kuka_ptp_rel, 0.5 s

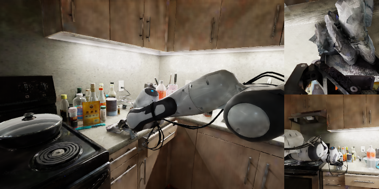R joints 1 74 -3 -48 5 162 -1, 938 -19 33, 65 -2 -76, 2 100 -1, 79. Camera 262 419 396, 76 -63 -18, -63 -77 3

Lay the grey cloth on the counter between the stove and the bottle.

PTP_REL {A1 0.02, A2 0.18, A3 -0.02, A4 0.21, A5 0.03, A6 -0.36, A7 0.00}
GRIP(39.3)
